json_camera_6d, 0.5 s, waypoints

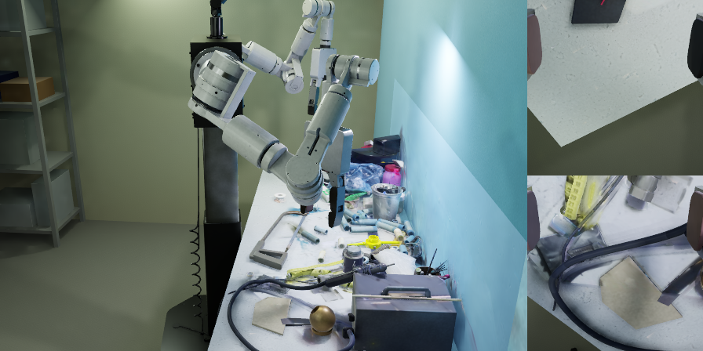R 170 122 1568, -4 94 34, 61 29 -74, 101. L 250 -291 2368, -6 95 30, -60 21 -77, 102. Base. Camera 884, 0 -94 -34
{"right": {"position": [0.170, 0.122, 1.568], "rotation": [0.792, -0.173, 0.585, 0.609, 0.292, -0.738], "gripper": 0.101}, "left": {"position": [0.250, -0.291, 2.368], "rotation": [0.800, 0.229, -0.555, -0.597, 0.209, -0.775], "gripper": 0.102}, "base": [0.000, 0.000, 0.000]}

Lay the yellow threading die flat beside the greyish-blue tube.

{"right": {"position": [0.276, 0.145, 1.673], "rotation": [0.996, -0.006, 0.086, 0.083, 0.341, -0.936], "gripper": 0.096}, "left": {"position": [0.249, -0.290, 2.368], "rotation": [0.800, 0.229, -0.555, -0.597, 0.209, -0.775], "gripper": 0.102}, "base": [0.000, 0.000, 0.001]}
